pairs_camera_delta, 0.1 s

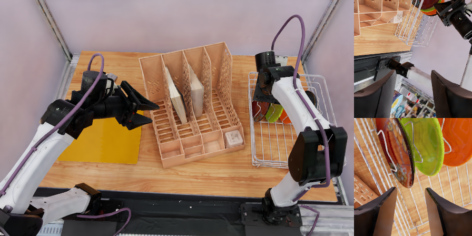R 331 -66 942, 37 2 93, 91 22 -37, 42. L -78 -16 752, 69 -10 71, 45 -72 -54, 45. Camera 953, -2 -52 -85

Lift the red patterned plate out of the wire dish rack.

R: position x=+16 y=+7 z=+33 rotation rx=-0.7 ry=-0.2 rz=+0.7 grip=-1 | L: rotation rx=-0.1 ry=+0.0 rz=-0.1 grip=-1
